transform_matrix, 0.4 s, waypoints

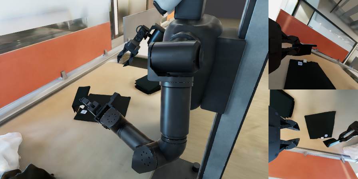R 455 -231 279, 54 12 -83, 81 18 56, 35. L 525 84 161, 94 -35 -6, -22 -43 -88, 9. Camera -107 714 730, 38 -77 -51, -90 -44 0
right matrix: -0.211 0.812 0.545 0.455 0.977 0.176 0.117 -0.231 -0.001 0.557 -0.830 0.279; gripper: 0.035
left matrix: -0.280 -0.215 0.936 0.525 -0.831 -0.433 -0.349 0.084 0.480 -0.876 -0.058 0.161; gripper: 0.009

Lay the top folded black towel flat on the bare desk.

right matrix: -0.211 0.812 0.544 0.455 0.977 0.176 0.117 -0.231 -0.001 0.556 -0.831 0.279; gripper: 0.037
left matrix: -0.208 -0.262 0.942 0.476 -0.900 -0.325 -0.289 0.238 0.382 -0.909 -0.169 0.139; gripper: 0.000
